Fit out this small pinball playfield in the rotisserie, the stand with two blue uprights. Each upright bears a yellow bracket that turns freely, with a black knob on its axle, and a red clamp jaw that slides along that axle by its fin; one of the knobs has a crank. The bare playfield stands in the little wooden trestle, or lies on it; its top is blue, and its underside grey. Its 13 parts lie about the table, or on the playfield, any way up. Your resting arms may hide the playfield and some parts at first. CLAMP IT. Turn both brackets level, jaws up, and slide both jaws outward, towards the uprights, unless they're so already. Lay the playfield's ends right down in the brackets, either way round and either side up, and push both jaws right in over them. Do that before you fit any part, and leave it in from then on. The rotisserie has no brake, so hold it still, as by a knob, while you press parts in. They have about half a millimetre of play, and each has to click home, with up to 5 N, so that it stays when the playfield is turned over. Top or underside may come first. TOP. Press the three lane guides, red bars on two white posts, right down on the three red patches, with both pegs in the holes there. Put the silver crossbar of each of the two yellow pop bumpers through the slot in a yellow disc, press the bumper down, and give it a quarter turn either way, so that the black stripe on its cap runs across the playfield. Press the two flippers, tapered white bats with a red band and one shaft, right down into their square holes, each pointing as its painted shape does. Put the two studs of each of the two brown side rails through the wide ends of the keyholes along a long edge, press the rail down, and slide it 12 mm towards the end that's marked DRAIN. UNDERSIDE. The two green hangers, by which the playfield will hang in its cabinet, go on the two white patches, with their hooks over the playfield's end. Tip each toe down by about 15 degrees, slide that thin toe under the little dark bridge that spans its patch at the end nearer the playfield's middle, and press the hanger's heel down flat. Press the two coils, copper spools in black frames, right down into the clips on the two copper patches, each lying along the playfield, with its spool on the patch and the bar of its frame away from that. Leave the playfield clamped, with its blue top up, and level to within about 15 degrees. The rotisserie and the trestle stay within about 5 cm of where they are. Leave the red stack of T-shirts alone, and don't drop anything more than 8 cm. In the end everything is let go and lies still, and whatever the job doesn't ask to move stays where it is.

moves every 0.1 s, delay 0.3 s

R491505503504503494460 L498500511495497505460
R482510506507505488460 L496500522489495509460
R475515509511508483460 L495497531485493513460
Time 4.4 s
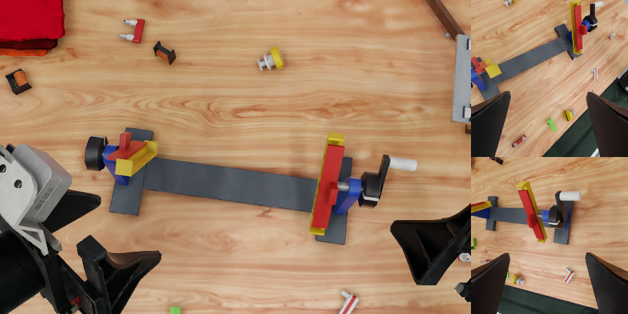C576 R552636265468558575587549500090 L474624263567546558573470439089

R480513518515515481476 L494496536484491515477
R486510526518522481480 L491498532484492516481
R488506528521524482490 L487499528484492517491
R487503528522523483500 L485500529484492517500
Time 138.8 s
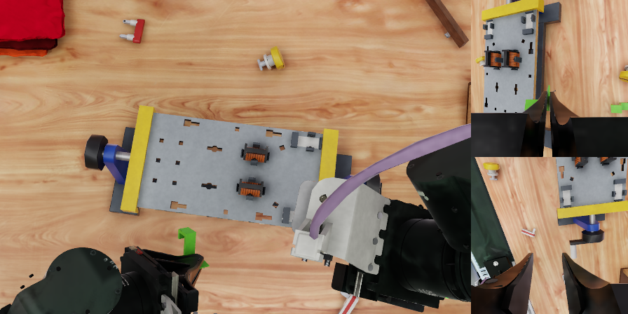C576 R530630256450585514523498597033 L492648254580555523489552415002

L530489497524521488499
L529489496524521488499
L529488495524521487499
L529488494525521487499
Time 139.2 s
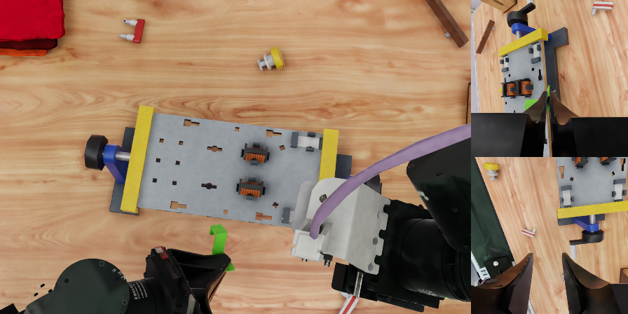C576 R530630256450585514523498597033 L501648253588544516478569432002

L529487493525521487499
L529487493525521487499
L528486492524521487499
L527487492524521487499
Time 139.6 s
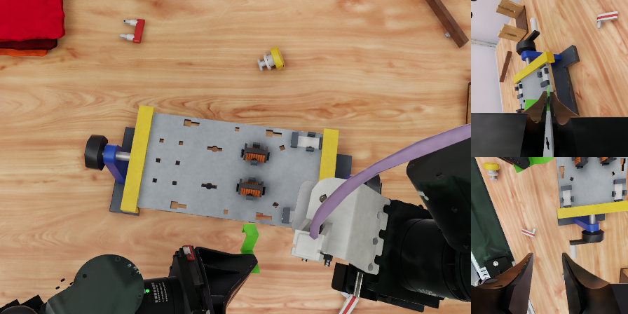C576 R530630256450585514523498597033 L507649253593536508473581448002

L526487491524521487499
L518487493519516489499
L517486493518515489499
L516483494517514489499
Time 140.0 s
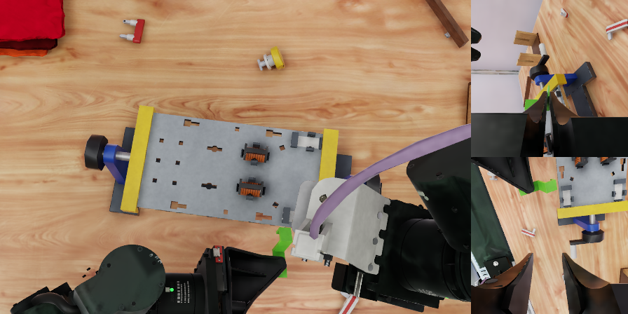C576 R530630256450585514523498597033 L515649251596529496471591470002

L516485495516514490499
L513486497512510492499
L512483498512509492499
L512482499511508491499
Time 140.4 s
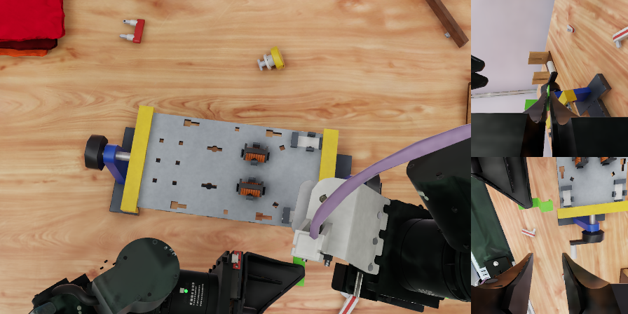C576 R530630256450585514523498597033 L519650249596525486473595486002

L513485500511508492499
L513488500511508493499
L512488500511508493499
L509487501509506494499
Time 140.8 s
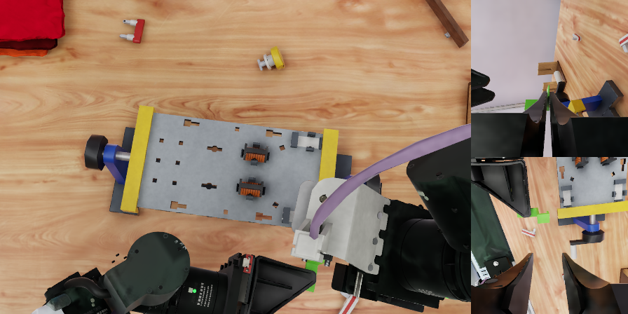C576 R530630256450585514523498597033 L523649248595522479477597497002

L506487501506504495499
L504488502504502496500
L503489503503501496499
L503489503502501497499
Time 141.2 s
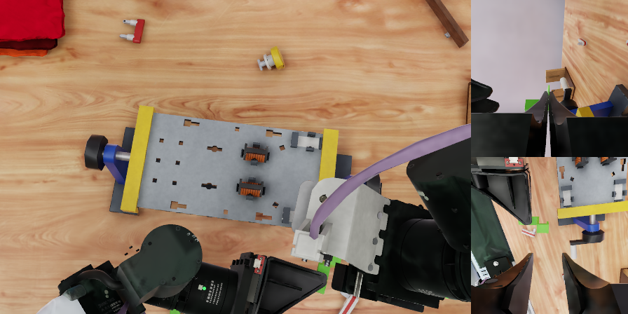C576 R530630256450585514523498597033 L525649247595521476479598504002

L503490503502501497499
L503492503
L501496503
L500499502
